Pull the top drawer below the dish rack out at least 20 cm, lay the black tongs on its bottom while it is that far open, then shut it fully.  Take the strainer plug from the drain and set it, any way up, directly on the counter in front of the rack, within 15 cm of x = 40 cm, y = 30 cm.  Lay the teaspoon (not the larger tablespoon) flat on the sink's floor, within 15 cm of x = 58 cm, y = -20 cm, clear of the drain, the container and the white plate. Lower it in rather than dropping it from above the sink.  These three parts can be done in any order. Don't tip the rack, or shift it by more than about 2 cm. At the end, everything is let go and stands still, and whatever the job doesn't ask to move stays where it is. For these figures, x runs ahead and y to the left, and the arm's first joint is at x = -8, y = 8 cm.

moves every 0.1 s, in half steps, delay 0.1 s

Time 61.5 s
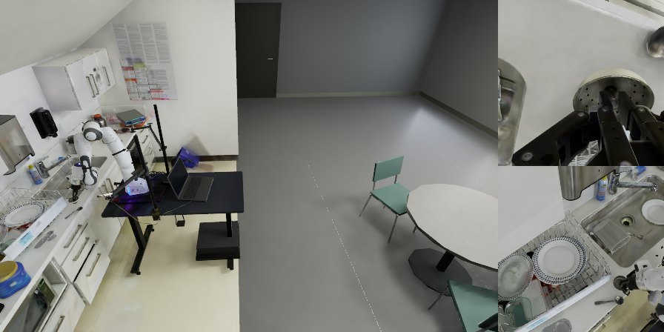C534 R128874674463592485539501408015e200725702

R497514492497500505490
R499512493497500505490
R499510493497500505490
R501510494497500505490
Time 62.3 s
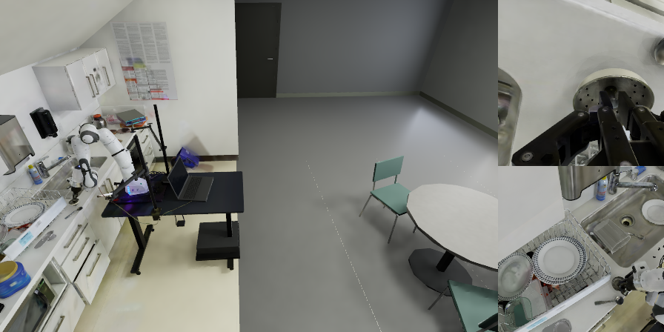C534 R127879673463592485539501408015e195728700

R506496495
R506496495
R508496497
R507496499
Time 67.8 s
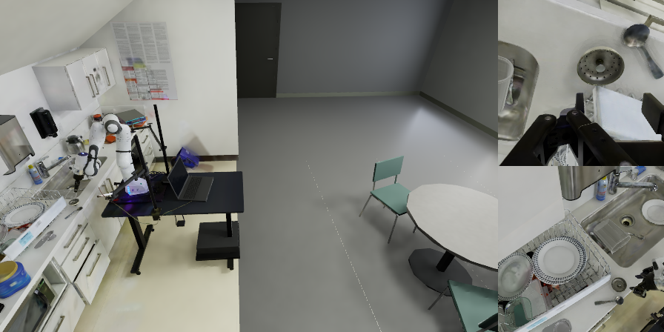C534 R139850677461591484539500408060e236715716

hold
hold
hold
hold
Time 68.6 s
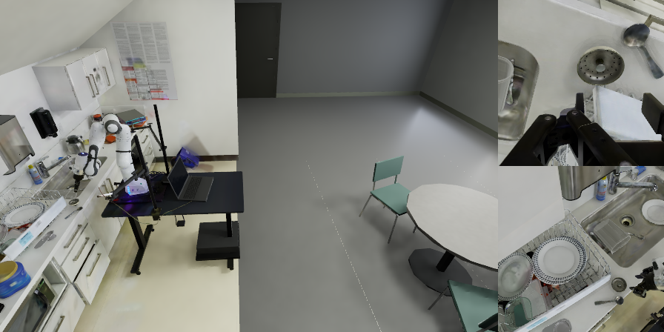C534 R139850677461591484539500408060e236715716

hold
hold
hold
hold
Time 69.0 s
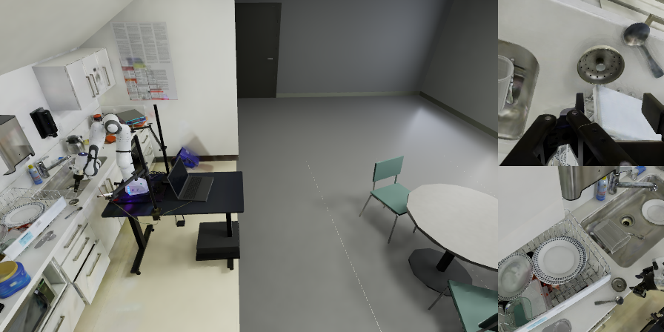C534 R139850677461591484539500408060e236715716

done
